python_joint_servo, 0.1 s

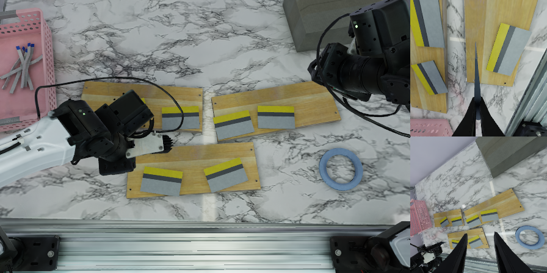R joints 27 83 84 -59 0 46, 323 -236 252, 48 23 -84, -23 -90 -38, 42. L joints -50 97 68 -54 -1 32, 207 152 81, 9 -7 -99, -99 -14 -7, 9. Camera 8 -10 849, 30 -1 -95, 0 -100 1
right.servo_j([0.477, 1.454, 1.467, -1.025, 0.004, 0.800])
right.gripper.move(0.042)
left.servo_j([-0.880, 1.695, 1.180, -0.950, -0.012, 0.555])
left.gripper.move(0.009)

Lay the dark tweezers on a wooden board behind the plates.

left.servo_j([-0.964, 1.922, 1.511, -1.045, -0.007, 0.503])
left.gripper.move(0.000)
